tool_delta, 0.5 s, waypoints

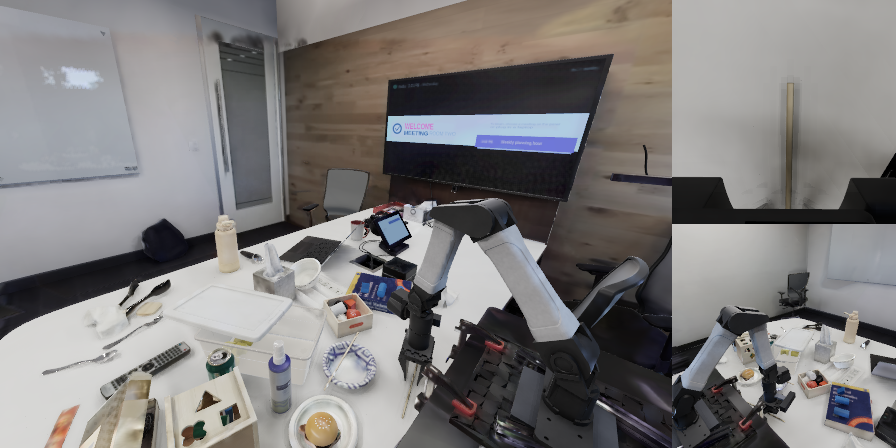R 222 635 549, 5 100 6, 90 -2 -45, 29. Camera 648, 1 34 94, 100 -3 0

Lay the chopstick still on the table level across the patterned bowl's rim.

R502497489500500502471
